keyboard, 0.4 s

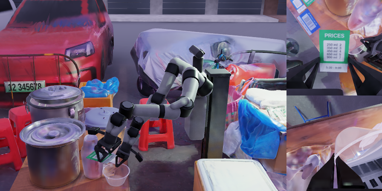R -138 920 1441, -43 88 -20, -4 -24 -97, 3. L -174 745 1244, -28 95 15, 46 0 89, 79. Base. Camera 999, 0 34 94, 100 0 0

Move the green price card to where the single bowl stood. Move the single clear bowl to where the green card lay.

R> d1 f11 s1 x3 L> x7
